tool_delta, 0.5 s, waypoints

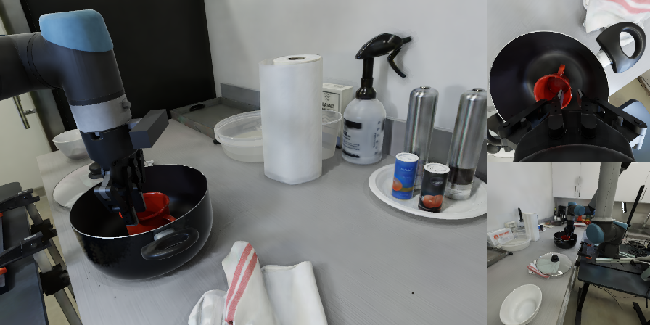R -216 283 444, 0 100 3, -6 3 -100, 30. Camera 387, -4 43 90, 100 10 0

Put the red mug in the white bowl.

R499501528500500501497
